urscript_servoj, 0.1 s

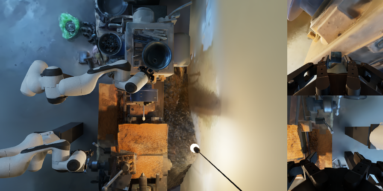R joints 0 -39 -1 -154 0 111 45, 321 -253 309, -5 1 -100, -100 1 5, 85. L joints -26 30 31 -87 11 136 82, 776 307 331, 38 38 -84, -71 70 0, 36. Camera 689 141 1981, 3 0 -100, 100 1 3
servoj([-0.0087, -0.6893, -0.0139, -2.6854, -0.0007, 1.9445, 0.7861]) # right
rq_move(0) # right
servoj([-0.4556, 0.5209, 0.5474, -1.5227, 0.1937, 2.3754, 1.4333]) # left
rq_move(148) # left

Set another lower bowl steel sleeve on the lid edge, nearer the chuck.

servoj([-0.5008, 0.4344, 0.5686, -1.5777, 0.2353, 2.3432, 1.4162]) # left
